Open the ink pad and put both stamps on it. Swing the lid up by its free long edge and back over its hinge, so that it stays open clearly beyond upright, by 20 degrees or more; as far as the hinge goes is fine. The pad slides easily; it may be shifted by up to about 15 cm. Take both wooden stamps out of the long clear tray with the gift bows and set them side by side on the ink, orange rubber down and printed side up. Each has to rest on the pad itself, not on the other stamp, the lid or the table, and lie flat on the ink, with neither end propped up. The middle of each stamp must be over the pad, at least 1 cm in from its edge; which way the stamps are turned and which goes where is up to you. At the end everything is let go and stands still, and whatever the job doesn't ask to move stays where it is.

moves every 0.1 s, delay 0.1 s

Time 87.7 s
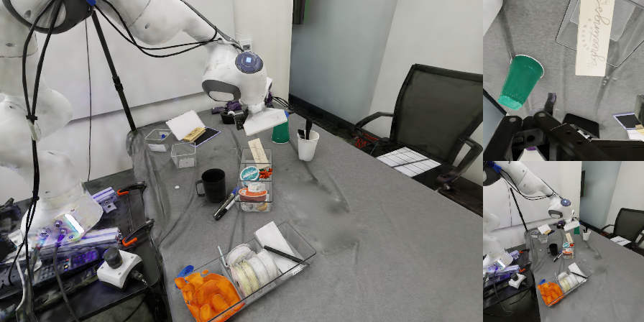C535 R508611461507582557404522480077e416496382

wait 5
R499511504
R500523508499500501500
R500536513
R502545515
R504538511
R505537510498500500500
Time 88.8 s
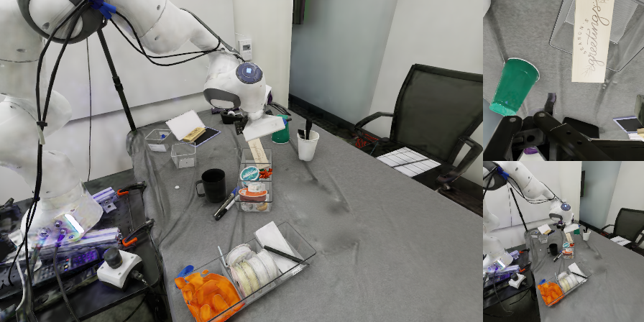C535 R507620465505582557404520481077e420500383

R507535510
R507533511
R507532513
R506529514
R506526512
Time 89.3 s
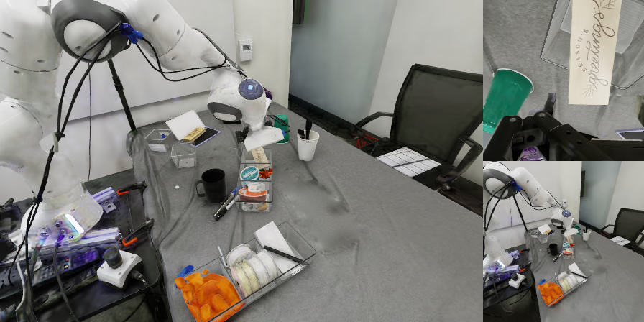C535 R507632470505582557404519481077e427508385

R506520508
R506517506
R505514504
R504512503
R504510501
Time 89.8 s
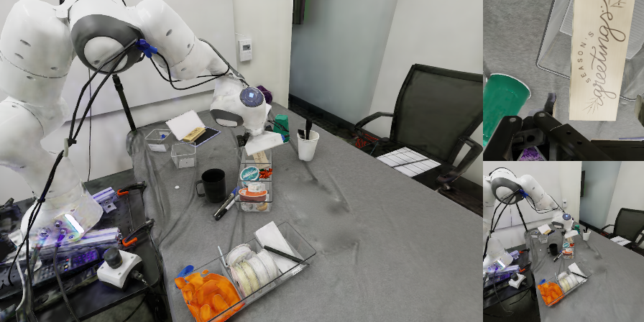C535 R508638474505582558404519481077e431513387

R503510501
R503511500
R502511501
R502511501
R503509500
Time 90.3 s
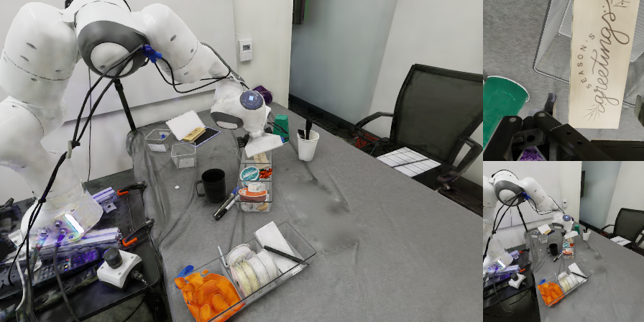C535 R507641476505581558404519481077e433515388

R503506498
R503504497
R503503496
R503503496
R503503496
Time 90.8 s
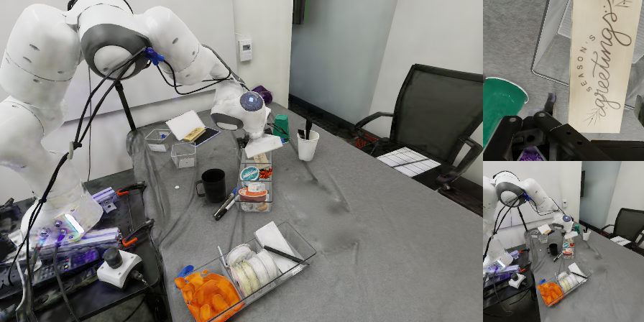C535 R507642476505582558404519481077e433516388

R502503497
R501501499
hold
hold
hold
